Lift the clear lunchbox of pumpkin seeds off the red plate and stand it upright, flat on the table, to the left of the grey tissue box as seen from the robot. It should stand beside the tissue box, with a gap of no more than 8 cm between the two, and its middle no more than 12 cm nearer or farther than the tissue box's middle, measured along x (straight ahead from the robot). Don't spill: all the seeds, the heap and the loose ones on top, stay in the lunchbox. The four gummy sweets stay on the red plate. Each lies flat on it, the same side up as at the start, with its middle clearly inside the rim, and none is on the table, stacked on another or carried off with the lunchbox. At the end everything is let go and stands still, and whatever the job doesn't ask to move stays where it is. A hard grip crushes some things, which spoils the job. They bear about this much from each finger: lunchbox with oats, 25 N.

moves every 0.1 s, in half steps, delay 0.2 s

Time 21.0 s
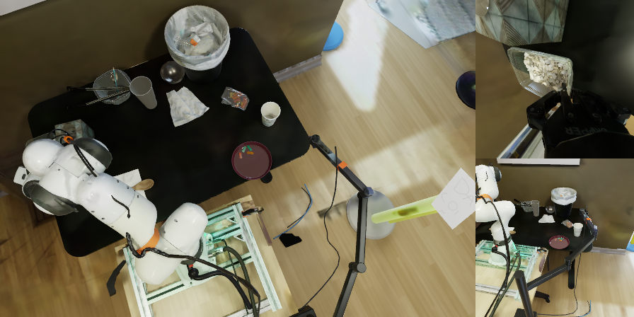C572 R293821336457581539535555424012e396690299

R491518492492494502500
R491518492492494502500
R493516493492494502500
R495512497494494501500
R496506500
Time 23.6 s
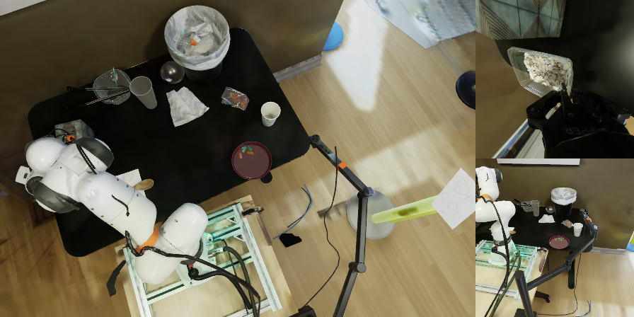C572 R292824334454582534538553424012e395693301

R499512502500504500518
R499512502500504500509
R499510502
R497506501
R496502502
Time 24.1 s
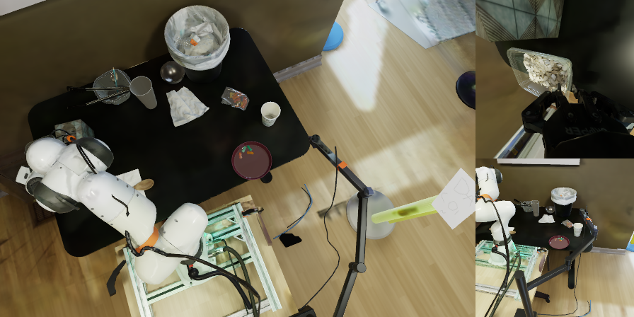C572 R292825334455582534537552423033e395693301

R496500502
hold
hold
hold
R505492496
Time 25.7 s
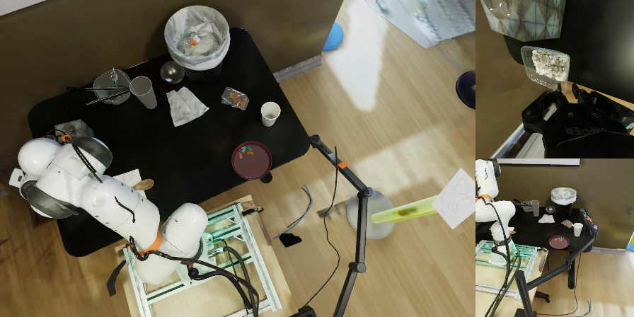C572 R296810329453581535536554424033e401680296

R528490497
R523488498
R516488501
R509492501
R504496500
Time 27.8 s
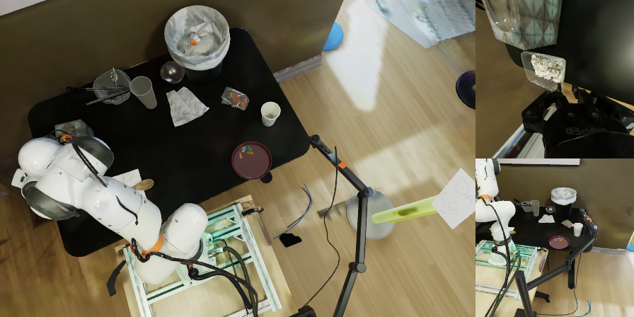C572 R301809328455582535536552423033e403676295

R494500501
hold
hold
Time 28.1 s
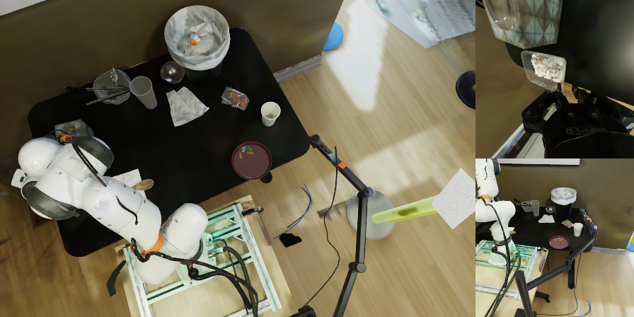C572 R300809328455582535536552423033e403677295

done
